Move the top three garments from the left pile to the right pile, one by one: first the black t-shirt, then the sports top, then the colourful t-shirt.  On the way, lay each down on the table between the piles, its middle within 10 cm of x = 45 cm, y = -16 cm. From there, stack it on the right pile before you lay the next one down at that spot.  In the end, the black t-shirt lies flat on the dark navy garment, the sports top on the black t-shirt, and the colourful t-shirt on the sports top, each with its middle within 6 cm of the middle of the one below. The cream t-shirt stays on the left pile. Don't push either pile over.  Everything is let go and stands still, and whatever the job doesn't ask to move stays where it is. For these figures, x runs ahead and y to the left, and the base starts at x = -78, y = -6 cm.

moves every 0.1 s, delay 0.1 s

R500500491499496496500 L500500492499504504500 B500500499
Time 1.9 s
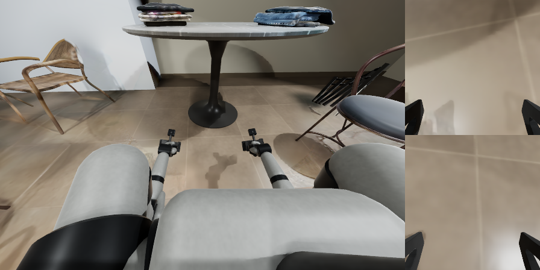C546 R585657383513567573598479502089e576600266 L443657381486569571598521499089e454600265

R499499483499492492500 L499501483499508508500
R501501471498488486500 L498503471497512513500
R501504464496485484500 L497509463495515516500
R500504461495484483500 L497508461495516517500
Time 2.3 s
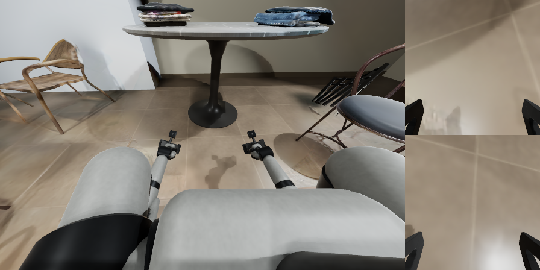C546 R585656376513566574593466513089e581600260 L444655375487568573594532487089e449600259

R502502462496484483500 L496505462496516517500
R500502465497485484500 L496505465496515516500
R500503466496486485500e523488474 L498506467496514515500
R499502474497489489500e516491481 L498505474497511512500
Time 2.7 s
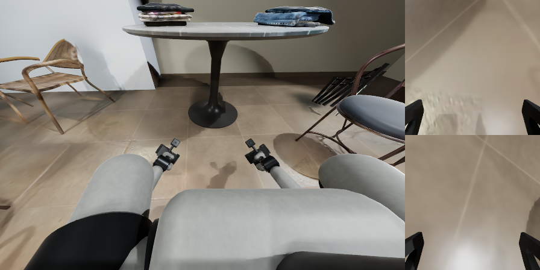C546 R586656362514566574578447532089e593596249 L443656362487568572580551467089e438596248

R498502481498492493500 L499503481497508509500
R497502489498495496500 L498502489498504505500
R497501496499497499500 L499501496
R497500500 L499503497
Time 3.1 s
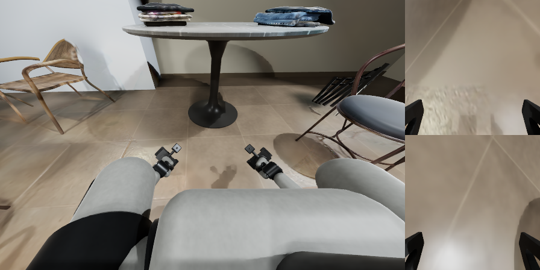C546 R587656356514566574570441540089e597594244 L443656357486568572571557459089e433593245

R498500500 L499503498
R497499500 L499502498
R497499500 L500502498
R498499500 L500502498
L500502498
hold
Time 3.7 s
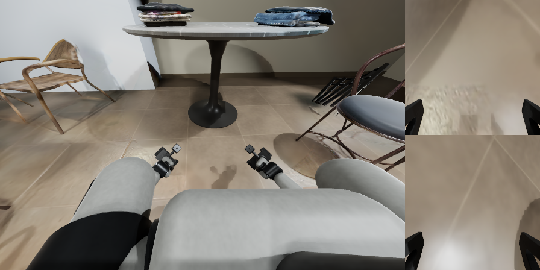C546 R586656356513567573570441541089e597594244 L443656356486568572571557459089e433593245

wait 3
R500493500e500493500 L500493500e500493500
R500486500e500486500 L500485500e500486500
R500480500e500480500 L500479501e500480500
R500478500e500478500 L499478501e500478500
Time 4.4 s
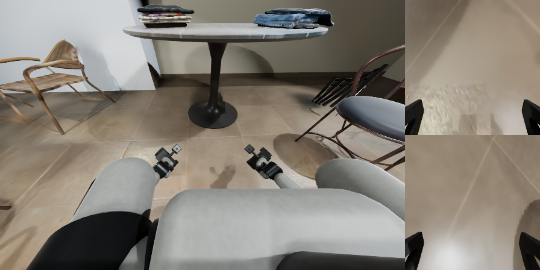C546 R586656356513567573570441541089e597593244 L443656356486569571571557458089e433592244

R500477500e500478500 L499477501e500478500
R500477500e500478500 L500476501e500478500
R502479500e498477500 L500478501e502477500
R503479499e497475500 L500477501e503475500
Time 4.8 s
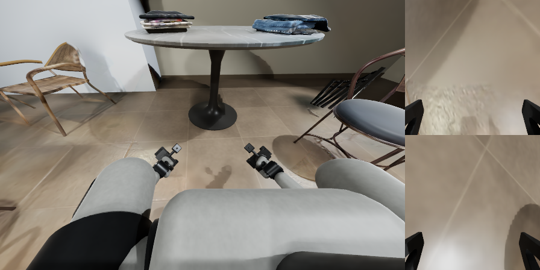C546 R588654356512566574569441541089e600594244 L445656355486569571570558458089e434593244

R502479499e498475500 L499477500e502475500
R501479500e498477500 L501475502e501477500
R501480499e499478500 L501477501e501478500
R501480500e499478500 L501477501e501479500
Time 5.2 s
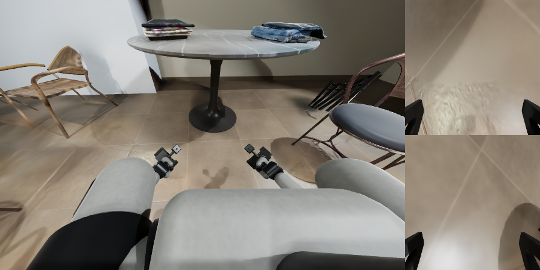C547 R586659352513566574570441541089e597597240 L443661352486569571570558457089e432597241

R501479500e499478500 L500477501e501479500
R501479499e499478500 L501477501e501478500
R501479499e499478500 L501478501e501478500
R501479500e499478500 L500477501e501479500
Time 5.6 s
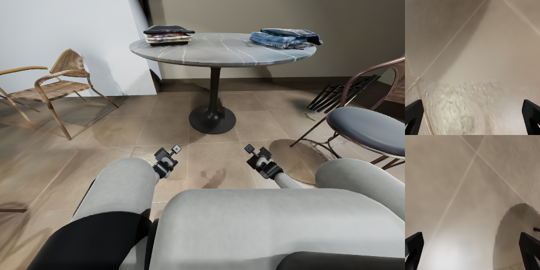C546 R586658352513566574570441541089e597596239 L443660352486569571569558457089e432595241

R501479500e499479500 L501477501e501479500
R501479500e499479500 L501477502e501479500
R501479500e499478500 L500477501e501478500
R502479500e499478500 L501476502e501478500
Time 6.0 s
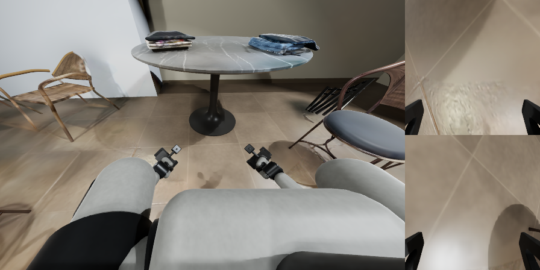C546 R586659356512566574569441541089e598597244 L443661355486569571570558457089e433596244

R501479500e499478500 L501476502e501478500
R501479500e499478500 L501476502e501478500
R502479500e499478500 L500476502e501478500
R502479500e499478500 L500477502e501478500
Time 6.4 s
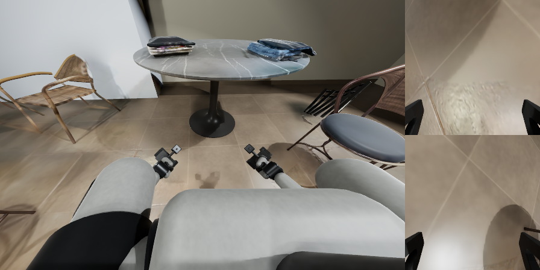C546 R583657357513566574570441541089e594595245 L440659357486569571570558457089e429594246

R501479500e499479500 L500477501e500478500
R502479500e499479500 L500477501e500478500
R502480499e498478500 L500477502e501477500
R502479499e498475500 L498477501e502475500
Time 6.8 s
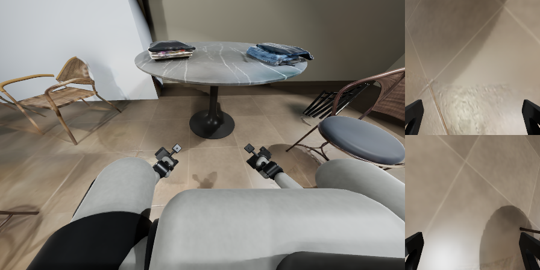C547 R586659355512566574570441541089e598598242 L444660355487569571570557457089e432597243

R501478500e499476501 L499475501e501476500
R502479500e499477501 L500475502e501477500
R503480500e498477500 L501477502e502477500
R503479499e497475500 L498478500e502475500
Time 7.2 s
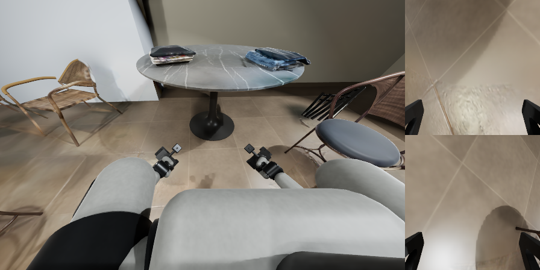C546 R587656355513566574570441540089e598595243 L445657357488569572569558457089e432594246

R502478499e498476500 L499475501e501475500
R501478500e499477501 L500475502e501477500
R501478501e499478501 L500476501e500478500
R501479500e499478500 L500477501e500478500
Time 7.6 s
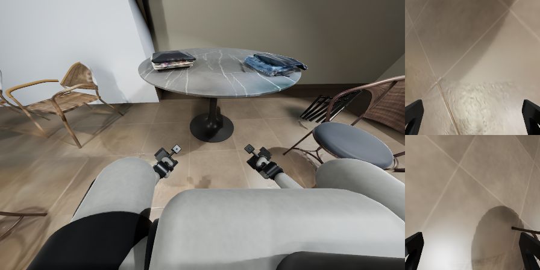C546 R584659358513566574570441540089e595597246 L441661360487569571569558457089e429596249

R502480499e499478500 L500477501e500478500
R502479500e499478500 L500476501e500478500
R502479500e499478500 L500477501e500478500
R502479500e499478500 L500477501e500478500
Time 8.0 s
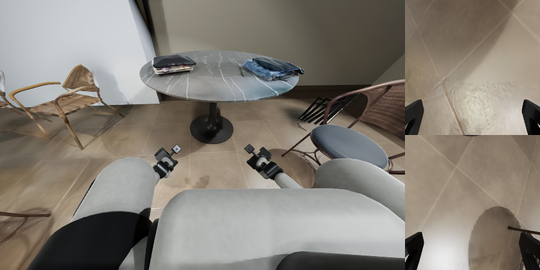C546 R586659351513566574570441541089e596597239 L443661352487569571569558457089e431597241

R502479500e499478500 L500476501e500478500
R502479500e499478500 L500477501e500478500
R501480500e499479500 L500478501e500479500
R502487500e499486500 L500484501e500486500
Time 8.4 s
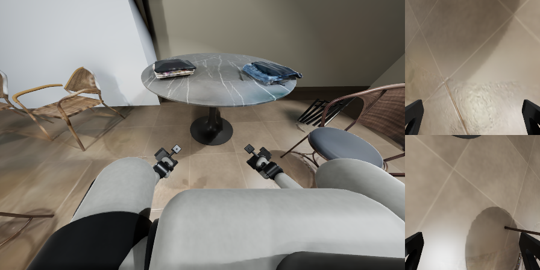C547 R587658354512566574569441541089e599597242 L444660354486569571570558458089e434596243

R502494499e499493500 L500491501e500492500
R502498499e499497500 L500496501e500497500
Re499499500 L500498501e500498500
Re499499501 L500498501e500499500
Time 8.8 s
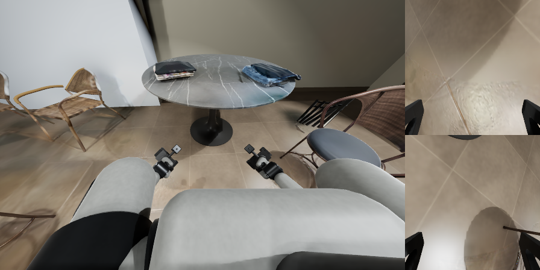C546 R581662353512566574570441541089e593600241 L438664354486569571570558457089e427599242

L500498501
L500498501
L500498501
L500498501
L500498501
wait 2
R500493500e499492500 L499492500e500492499
R500485500e499485500 L499485500e500485499
R500479500e500480500 L501479500e500480500
R500477501e500478500 L500477500e500478500
R500477501e499477501 L500478500e501477500
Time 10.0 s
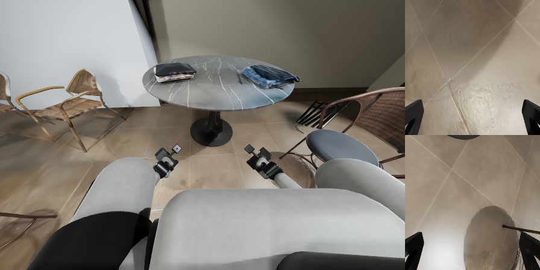C546 R587657358512567574569441542089e599595246 L445658358487569571571557458089e434594246

R500476501e498474501 L497478500e502474500
R500475501e499475501 L498477499e501475500
R499475501e500476500 L500475501e500476500
R499477501e499477500 L500477501e501477500
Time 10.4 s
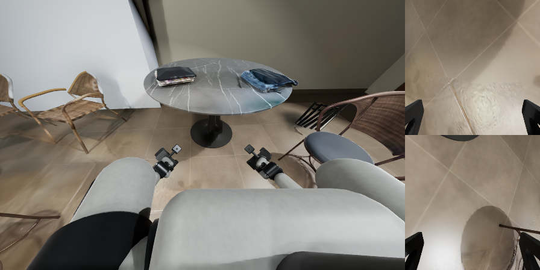C546 R583657357513567573570441541089e594595245 L441658358487569572570557457089e429594247

R500476501e499475500 L498478499e501475500
R500476501e500475500 L498476499e500475500
R500476501e500476500 L500476500e500477500
R500477501e500477500 L500477500e500477500
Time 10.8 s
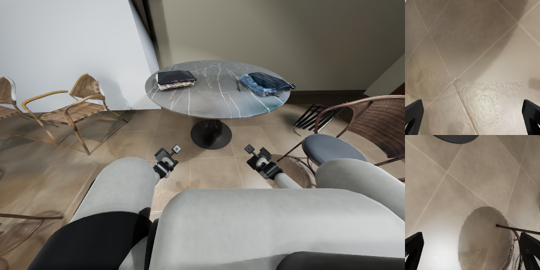C546 R584658361513567573570441541089e595595249 L442659362487569571570557457089e430594251

R499476501e500477500 L500477500e500477500
R499476501e500477500 L499477501e500477500
R499477501e500478500 L499477501e500478500
R499476501e500478500 L500477500e500478500
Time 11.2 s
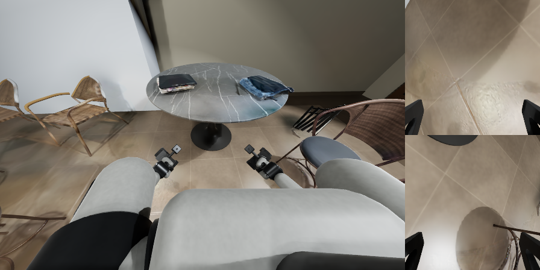C547 R590664353514567573570441540089e599601241 L447665356488569571570557456089e434600245

R500477501e499477500 L500477500e501477500
R500476500e498474500 L498477499e501474500
R499475501e499475500 L498477499e501475500
R499476501e500476501 L499477500e500477500
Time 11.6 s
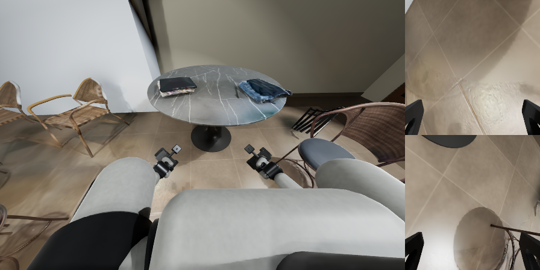C546 R587661354514567573570441540089e597599242 L444662356487569571570557457089e432598245

R500476501e500477501 L500477500e500478500
R500477501e500477500 L500477500e500478500
R500477501e500477500 L500477500e500478500
R500477501e500477500 L499477500e500478500
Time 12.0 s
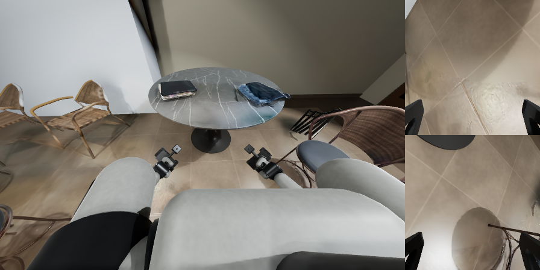C546 R585658355513567573570441541089e596596243 L443659356487569571570557457089e432595245

R500476501e500477500 L499477500e500478500
R500476501e500477500 L499477500e500478500
R499476501e500477500 L500477500e500478500
R499476501e500477500 L499477500e500478500
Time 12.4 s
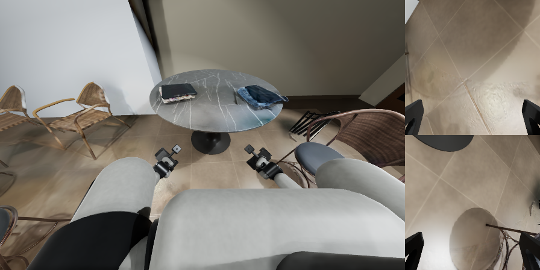C546 R585657359513567573570441541089e597595247 L443658359486569571570557458089e432594248

R500476501e500478500 L499478500e500478500
R500476501e500478500 L499478500e500478500
R500477501e499477501 L500478500e501477500
R501476501e499474501 L498477500e501474500
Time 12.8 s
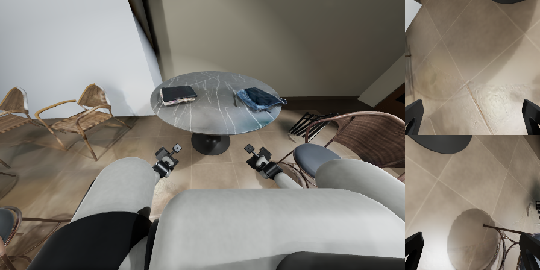C546 R584659357513566574570441540089e595597245 L443660359488569572570557457089e430596247

R500476501e499475501 L498477499e501475500
R499476501e500476500 L500477500e500477500
R499476501e500477500 L500477500e500477500
R499476501e500477500 L500478500e500478500
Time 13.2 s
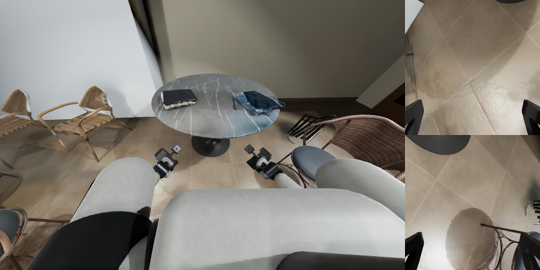C546 R587660353513567573570441541089e598597241 L445660354487569571570557457089e433596243

R500476501e500477500 L500478500e500478500
R500476501e500478500 L500478500e500478500
R499476501e500478500 L500477500e500477500
R500477501e499477501 L500478500e501476500
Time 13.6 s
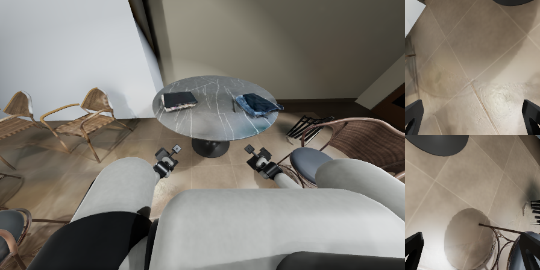C546 R584656356513567573570441541089e595593244 L442656357487569572570557457089e430593246

R500482501e498480501 L498484499e501480500
R500489501e499488501 L498490499e501488500
R500495501e500495500 L500496500e501495500
R500497500e500497500 Le500497500
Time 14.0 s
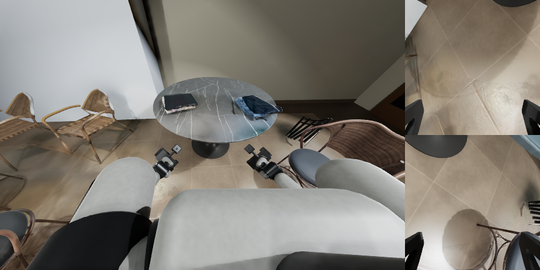C546 R586659356513567574570441541089e597597244 L443660356487569571570557458089e432596245

R500498500e500497500 Le501497500
R500498501e499497500 Le501497500
R500497501
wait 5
L502497501e499498501
L506493506500502499500e497496505
L513488512500505498500e494492511
L518480520500508498500e491487519
L522473525499510498500e487482525
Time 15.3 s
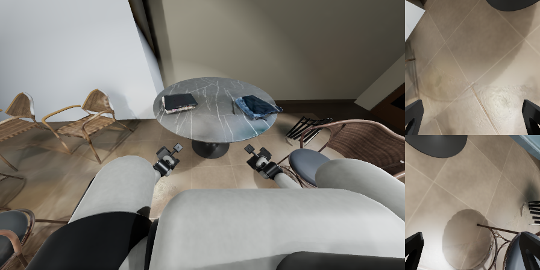C546 R586659356513567574570441541089e597597244 L447658359491569571569556455089e431594248

L526468527499512498500e486477530
L527463526498514499500e484472532
L526460523497515500500e484466533
L524457519496515502500e484460534
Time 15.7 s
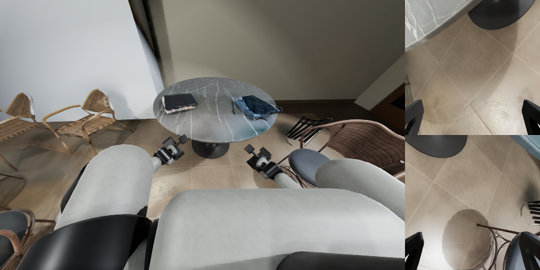C546 R586659356513567574570441541089e597597244 L459647368505572569561553441089e426586259

L521456515495514503500e484454533
L516455509493514505500e486449530
L508455504492513507500e487444525
L500456498492511508500e488440520
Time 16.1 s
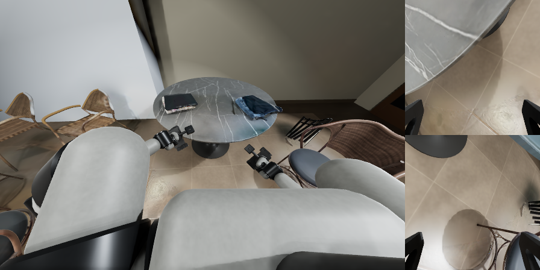C546 R586659356513567574570441541089e597597244 L468633371516579560545548425089e420569271

L493457492491509508500e490438513
L486457487490507509500e492437506
L479457484490504510500e495437500
L475458480490502510500e497439494
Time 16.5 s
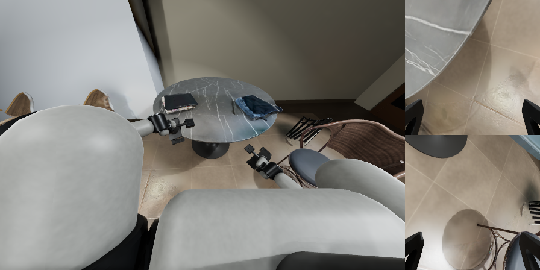C546 R586659356513567574570441541089e597597244 L466618366514588545529540413089e417546275

L472459477491500509500e499442488
L470459476491498508500e501445482
L470462473491496507500e502451479
L471463473493494506500e503457476
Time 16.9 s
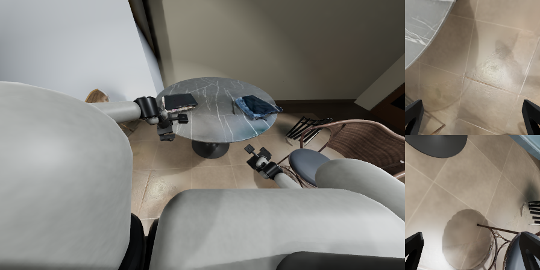C546 R586659356513567574570441541089e597597244 L457605355503595531525529408089e416525271

L473467472494493504500e503463474
L478470473494494503500e504468474
L480474475494494502500e504474475
L484477478496494501500e504479478
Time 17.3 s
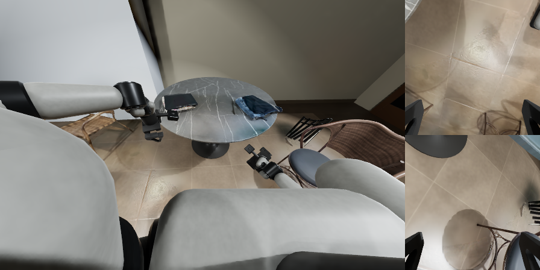C546 R586659356513567574570441541089e597597244 L447595344496598521530522407089e418512262

L487482482497494501500e503484481
L491487485497496500500e502489486
L496491491e501493491
L499496495e500496495
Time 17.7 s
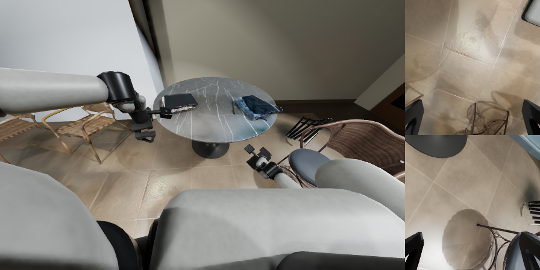C546 R586659356513567574570441541089e597597244 L442589338493598517536518408089e419506255

L501499497
L502499497
L501499497
L501499498
